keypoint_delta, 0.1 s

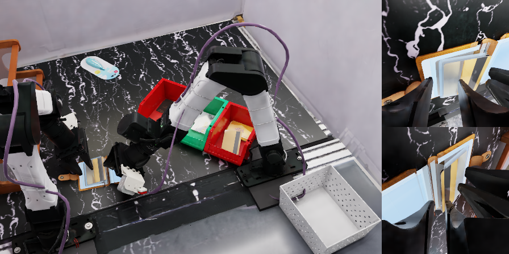R -228 932 706, -70 69 -18, -67 -73 -17, 15. L -303 940 711, 34 94 6, 91 -34 25, 31. Camera 964, 0 74 68, 100 0 0

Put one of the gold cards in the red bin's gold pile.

R493504498494495499500501500 L501515505494502502502498504
